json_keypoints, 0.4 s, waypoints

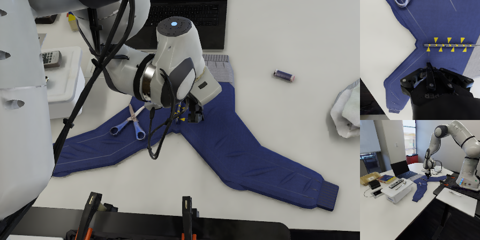R 506 -103 32, 0 -6 -100, 100 -6 0, 1. Camera 4 -199 850, 51 16 -85, 9 -99 -13
{"arm": {"points": [506.1, -96.0, 151.7, 495.4, -102.6, 31.9, 516.0, -103.8, 31.9]}}

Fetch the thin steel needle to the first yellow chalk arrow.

{"arm": {"points": [504.6, -75.4, 151.0, 494.0, -82.0, 31.3, 514.1, -83.2, 31.2]}}
